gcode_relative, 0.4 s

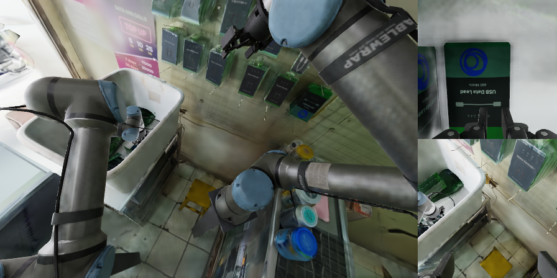R 370 -353 435, 48 3 -88, 2 -100 -2, 88. L 614 4 -298, -1 0 -100, 68 -74 0, 19. Camera -59 -40 663, 49 -36 -80, -37 -91 19

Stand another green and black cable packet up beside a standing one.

T2 G91 G1 X0.8 Y-0.9 Z-18.6 A0.0 B0.0 C0.0 S18.7
